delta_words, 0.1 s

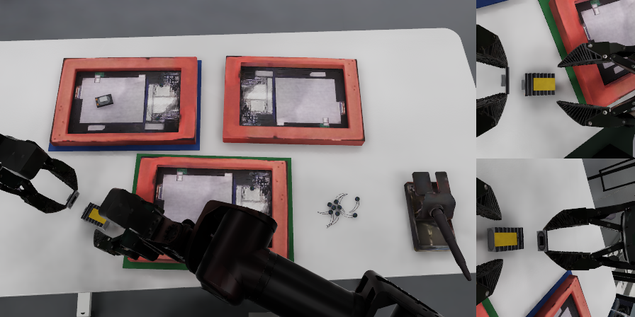R -242 818 218, -71 61 34, 43 0 90, 53. L -320 808 259, 38 91 -15, -42 2 -91, 34. Camera 859, 2 92 39, 100 -2 0

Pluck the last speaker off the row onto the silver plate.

R right 64 up 14 near 4 tipnear 2 cw 6 tipleft 2 open 1 L right 46 up 19 near 5 tipaway 10 cw 9 tipleft 8 close 34
